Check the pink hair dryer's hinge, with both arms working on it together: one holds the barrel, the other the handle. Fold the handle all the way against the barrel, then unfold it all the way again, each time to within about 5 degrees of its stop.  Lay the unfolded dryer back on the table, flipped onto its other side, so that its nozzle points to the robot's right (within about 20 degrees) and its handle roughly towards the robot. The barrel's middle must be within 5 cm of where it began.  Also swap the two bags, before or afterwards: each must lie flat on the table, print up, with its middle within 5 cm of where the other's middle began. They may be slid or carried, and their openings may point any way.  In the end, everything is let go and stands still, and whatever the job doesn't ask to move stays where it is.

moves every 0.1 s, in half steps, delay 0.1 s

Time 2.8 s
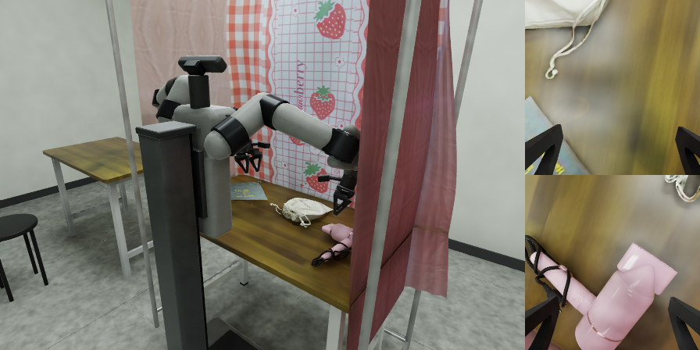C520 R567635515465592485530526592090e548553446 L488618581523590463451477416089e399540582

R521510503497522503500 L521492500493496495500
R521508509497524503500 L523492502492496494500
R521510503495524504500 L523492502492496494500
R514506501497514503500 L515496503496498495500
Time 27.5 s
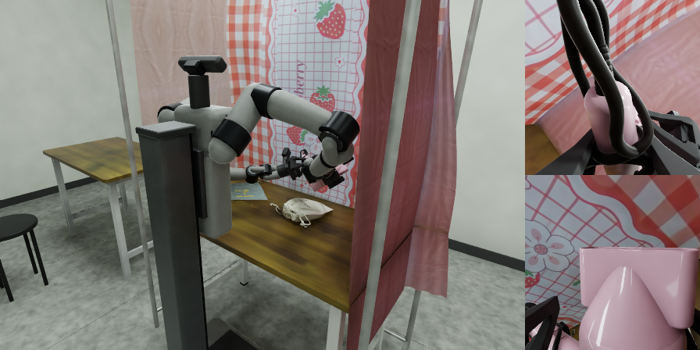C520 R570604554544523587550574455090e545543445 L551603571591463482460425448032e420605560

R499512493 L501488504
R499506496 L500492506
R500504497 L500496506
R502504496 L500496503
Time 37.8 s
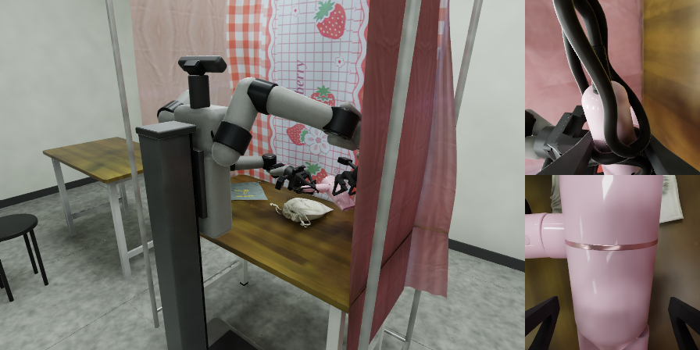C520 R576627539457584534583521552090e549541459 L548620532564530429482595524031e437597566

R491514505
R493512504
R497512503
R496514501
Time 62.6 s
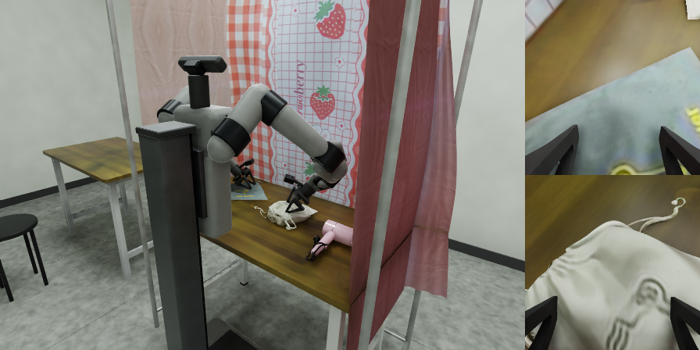C520 R524650557432572510512498599090e546569476 L487657635572565478471499404063e412576581

R465516477496494498500
R465516477496494501500
R466516479496496501500
R466516479494496500500
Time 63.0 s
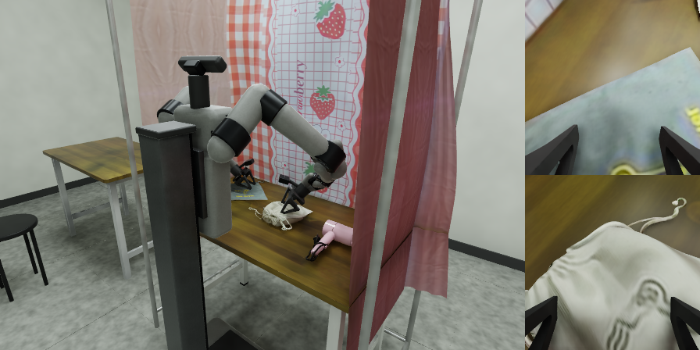C520 R518650556431572508509498600090e547568475 L487657635572565478471499404063e412576581

R465516477496494498500
R466516479496496498500
R466516479494496500500
R466516479496496501500e497512490
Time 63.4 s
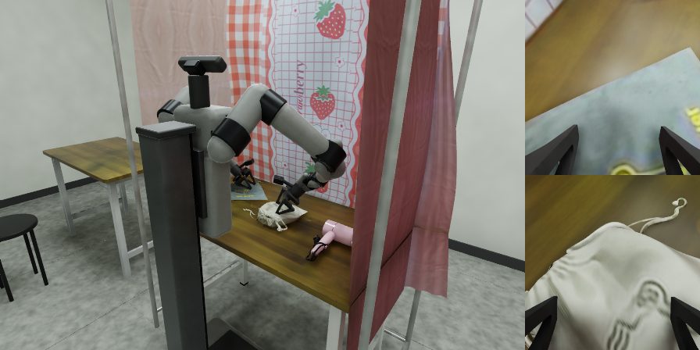C520 R513650554432573506506498600090e547568475 L487657635572565478471499404063e412576581

R464516478496496501500e497512490
R464516478496496501500
R466516479496496498500
R464516478496496498500
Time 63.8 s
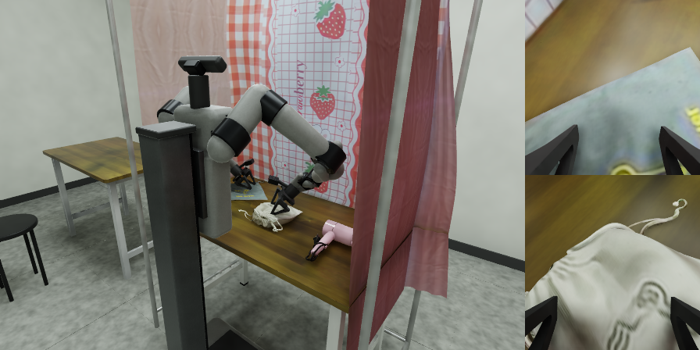C520 R507650553431573504503498600090e546568474 L487657635572565478471499404063e412576581

R464516478496494501500
R466516479496496501500
R468516480494496500500
R461516478494494500500
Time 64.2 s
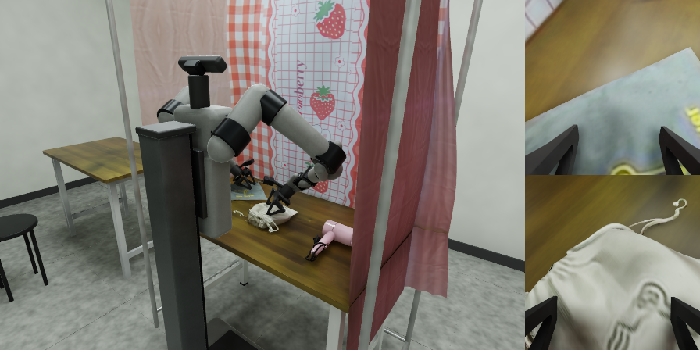C520 R502650552431573502500498600090e546568474 L487657635572565478471499404063e412576581

R461516478497494500500
R462516480
R462516480494496500500
R463516481494496500500
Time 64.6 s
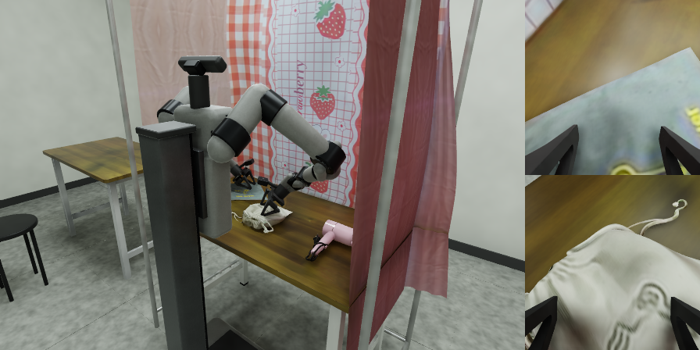C520 R497650550432573500497498600090e546568474 L487657635572565478471499404063e412576581

R460516481496494501500
R462516480496494501500
R462516480494496500500
R459516479494496500500
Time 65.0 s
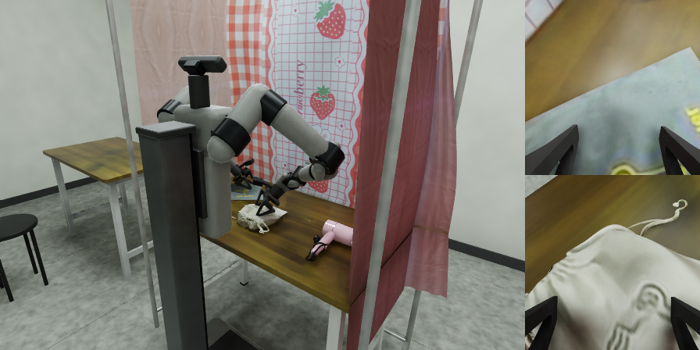C520 R491650550432573497494498600090e546569475 L487657635572565478471499404063e412576581

R460516481497496500500
R466516481497496500500
R475516482
R475516482
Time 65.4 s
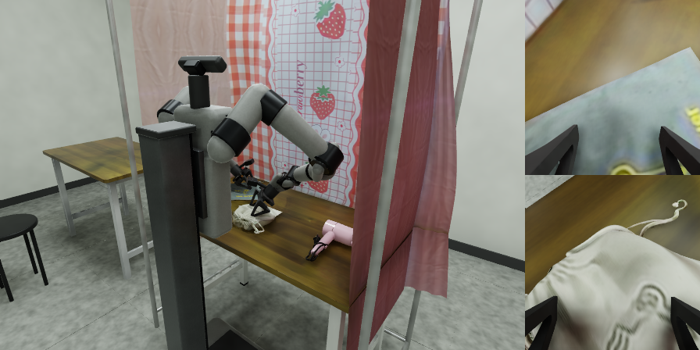C520 R486650549432573496492498600090e545570476 L487657635572565478471499404063e412576581

R472516482494498500500
R469516482496496501500
R472516482
R475516482
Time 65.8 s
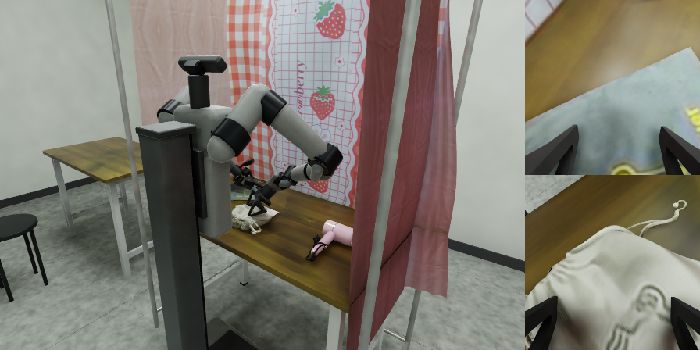C520 R483650549432573495490498600090e545570477 L487657635572565478471499404063e412576581

R476516481494498500500
R476516481
R480516483
R480516483497498500500
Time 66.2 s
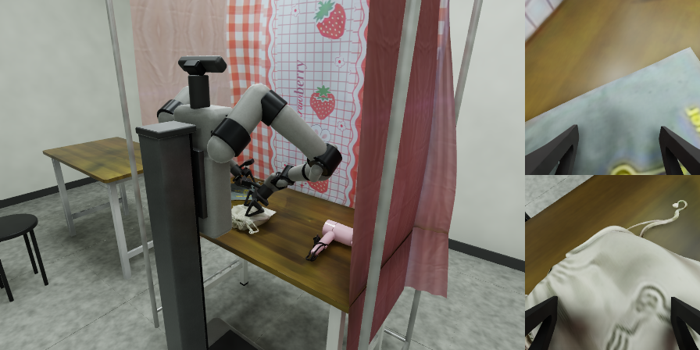C520 R480650548432573494489498599090e544571477 L487657635572565478471499404063e412576581

R483516483
R480516483
R480516483494498500500
R480516483
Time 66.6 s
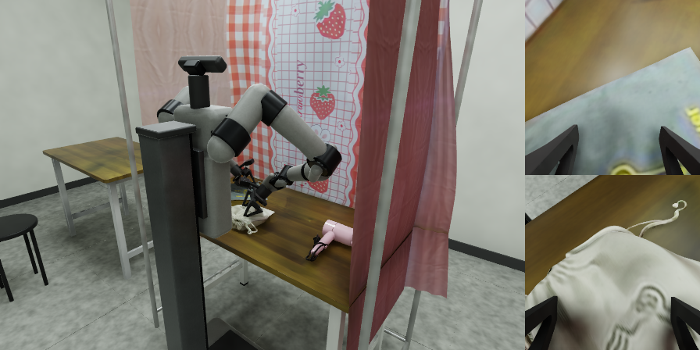C520 R478650548432573494488498599090e544571477 L487657635572565478471499404063e412576581

R480514483e495516497
R483516483e495516494
R483514483496498501500
R488514486
